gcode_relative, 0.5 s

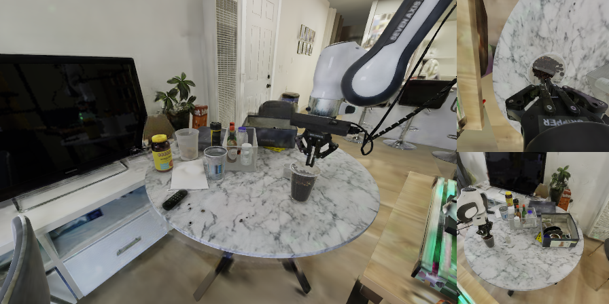R 375 91 141, 0 0 -100, 99 17 0, 11. Camera 158 645 442, 68 -58 -45, -65 -76 0

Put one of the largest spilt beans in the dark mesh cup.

G91 G1 X1.1 Y1.1 Z-17.5 A0.0 B0.0 C0.0 S0.0
